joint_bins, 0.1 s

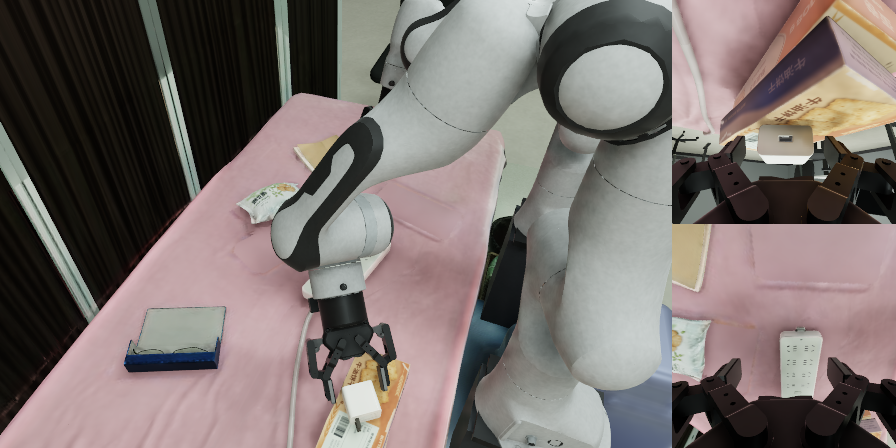R joints -6 -19 18 -156 39 140 38, 392 -126 192, 7 34 -94, -98 21 0, 85. L joints 20 1 -20 -156 42 114 -26, 255 381 111, -46 61 -64, -79 -61 -1, 77. Camera 148 724 827, 28 -66 -69, -92 -39 0

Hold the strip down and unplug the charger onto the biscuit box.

128 128 128 128 128 128 128 254 127 124 127 127 125 126 131 254
